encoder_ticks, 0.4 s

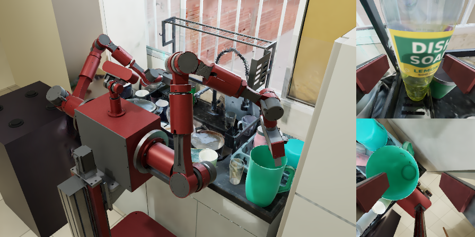R joints 70 108 -125 -116 -146 45 -1, 314 -539 321, 24 -16 -96, -73 -67 -7, 79. L joints -33 70 54 -103 162 -58 54, 734 325 228, 97 4 -23, 2 -99 -10, 85. Camera -634 -850 1125, 63 53 -56, 64 -76 0
2849,3274,621,734,390,2559,2039,79,1670,2844,2662,872,3891,1385,2664,85

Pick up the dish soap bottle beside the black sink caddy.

2849,3274,621,734,390,2559,2039,78,1677,2845,2668,899,3895,1412,2672,85
